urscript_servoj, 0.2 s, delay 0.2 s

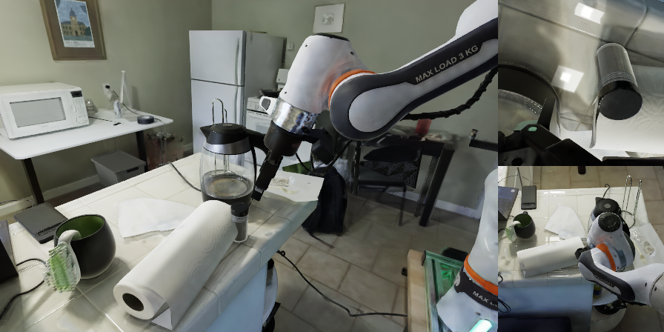R joints 7 -14 11 -136 1 141 4, 516 174 141, 32 8 -94, -24 97 0, 87. Camera 279 669 447, 43 -80 -41, -87 -49 4
servoj([0.1272, -0.2405, 0.2007, -2.3748, 0.0178, 2.4696, 0.0627])
rq_move(0)

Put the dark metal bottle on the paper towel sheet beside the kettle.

servoj([0.1336, -0.2005, 0.2119, -2.3367, 0.0149, 2.4924, 0.0535])
